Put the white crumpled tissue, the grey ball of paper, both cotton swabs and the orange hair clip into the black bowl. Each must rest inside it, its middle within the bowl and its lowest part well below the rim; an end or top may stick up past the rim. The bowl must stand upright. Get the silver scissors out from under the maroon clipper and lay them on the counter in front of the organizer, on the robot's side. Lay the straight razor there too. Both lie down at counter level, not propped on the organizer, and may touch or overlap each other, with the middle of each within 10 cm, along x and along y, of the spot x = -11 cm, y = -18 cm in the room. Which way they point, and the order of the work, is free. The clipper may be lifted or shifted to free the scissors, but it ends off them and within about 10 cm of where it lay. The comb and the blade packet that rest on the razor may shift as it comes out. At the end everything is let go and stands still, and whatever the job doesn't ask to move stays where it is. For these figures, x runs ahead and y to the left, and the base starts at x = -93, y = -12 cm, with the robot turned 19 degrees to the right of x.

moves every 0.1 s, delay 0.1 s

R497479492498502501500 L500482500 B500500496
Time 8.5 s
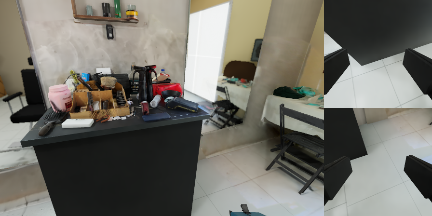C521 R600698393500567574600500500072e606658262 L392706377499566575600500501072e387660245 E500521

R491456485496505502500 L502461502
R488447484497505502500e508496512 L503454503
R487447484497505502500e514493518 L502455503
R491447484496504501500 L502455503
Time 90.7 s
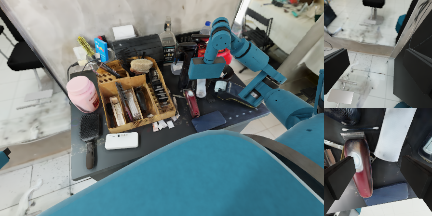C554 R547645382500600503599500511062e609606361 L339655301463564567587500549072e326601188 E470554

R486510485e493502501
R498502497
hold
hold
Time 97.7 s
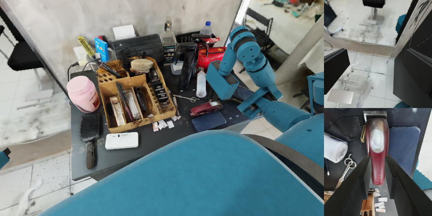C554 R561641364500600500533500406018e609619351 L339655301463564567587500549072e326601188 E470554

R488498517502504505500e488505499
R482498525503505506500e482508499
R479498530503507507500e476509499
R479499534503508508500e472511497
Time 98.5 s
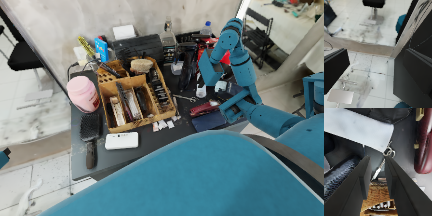C554 R549642388484598509513511401018e591627349 L339655301463564567587499549072e326601188 E470554

R491518522498508502500e463509491
R493521516497507500500e464509489
R494524509495505499500e466507489
R494524504495504498500e469505489
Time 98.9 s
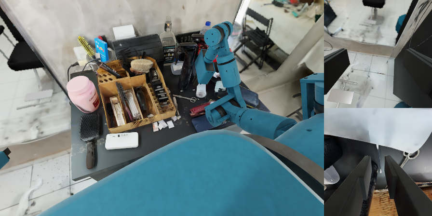C554 R546650397484598508501509400018e576631345 L339655301463564567587499549072e326601188 E470554

R495523500495503497500e474504490
R496519498496501497500e478503491
R497514497497500498500e484502493
R497508497e491501496
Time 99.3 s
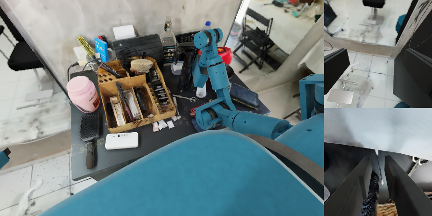C554 R545659398489599503498502400018e566633342 L339655301463564567587499549072e326601188 E470554

R499503499e496500499
hold
hold
hold
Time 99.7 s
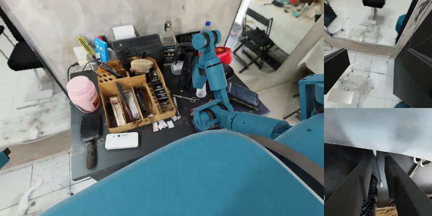C554 R544660398489599502498502400018e564633341 L339655301463564567587499549072e326601188 E470554

hold
R500501500499500500500
R500502500499499499500
R500502501
R501502501499498500500
hold
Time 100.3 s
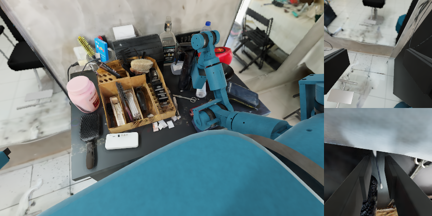C554 R544661398490599501500501400018e564633341 L339655301463564567587499549072e326601188 E470554

R500502500
R500502500
R500502500
R500503500
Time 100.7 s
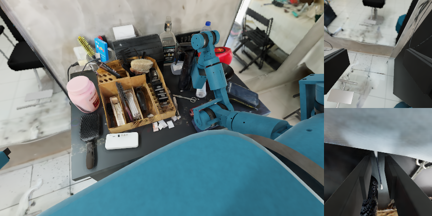C554 R544661398489599500500500400018e564633341 L339655301463564567587499549072e326601188 E470554

R500503500
R500502500
R500502500
R500502500
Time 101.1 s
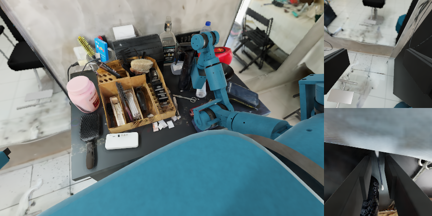C554 R544662398489599501501501400018e564633341 L339655301463564567587499549072e326601188 E470554

R500503500
R501503500
R501502499
R500502499
